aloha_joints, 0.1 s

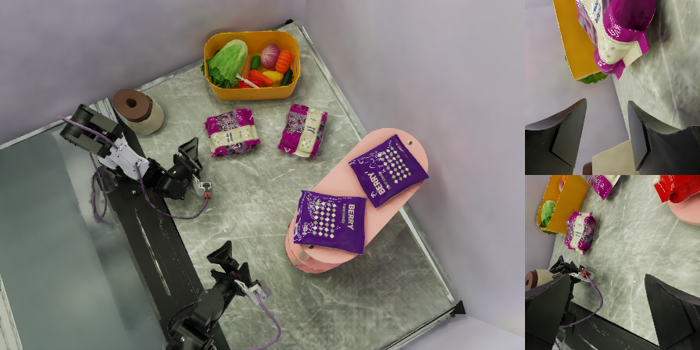R joints 29 35 36 -20 0 44, 218 -147 235, 82 48 -33, 17 -74 -66, 83. L joints -55 88 12 31 -69 50, 246 253 65, 90 34 -26, -26 -4 -97, 46. Camera 220 -285 1372, 13 26 -96, 90 -45 0
[-0.966, 1.543, 0.203, 0.547, -1.202, 0.870, 0.54, 0.502, 0.612, 0.633, -0.351, -0.008, 0.768, 0.98]

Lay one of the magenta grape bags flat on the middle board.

[-0.960, 1.559, 0.209, 0.578, -1.196, 0.875, 0.54, 0.506, 0.615, 0.666, -0.356, -0.006, 0.751, 1.00]
